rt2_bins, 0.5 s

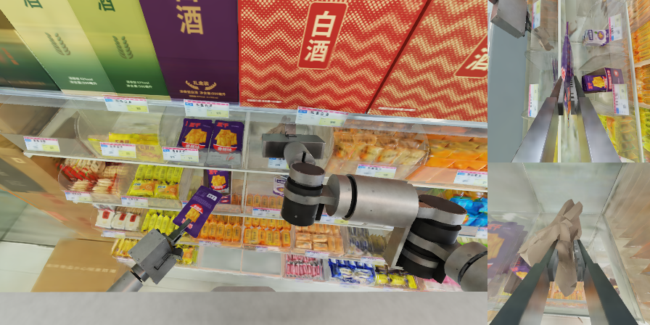R 559 -123 393, 83 -3 -55, -4 -100 0, 15. L 325 156 284, 81 -57 -12, -14 1 -99, 6. Base. Camera 84 2 906, 59 0 -81, 0 -100 0

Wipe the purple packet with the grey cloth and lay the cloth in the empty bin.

0 121 147 167 123 45 131 255 128 128 128 128 128 128 255 128 128 128
